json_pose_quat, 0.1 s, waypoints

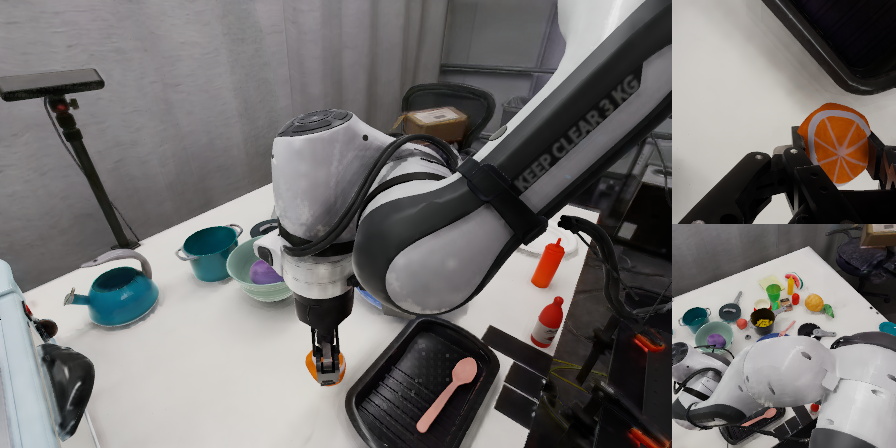R 525 359 74, -1 0 -100, -71 70 1, 43. Camera 317 569 496, 56 -63 -53, -76 -65 -2
{"arm": {"position": [0.525, 0.359, 0.074], "rotation": [0.003, 0.386, -0.922, -0.001], "gripper": 0.043}}

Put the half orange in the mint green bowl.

{"arm": {"position": [0.573, 0.346, 0.106], "rotation": [-0.009, 0.450, -0.893, 0.003], "gripper": 0.002}}
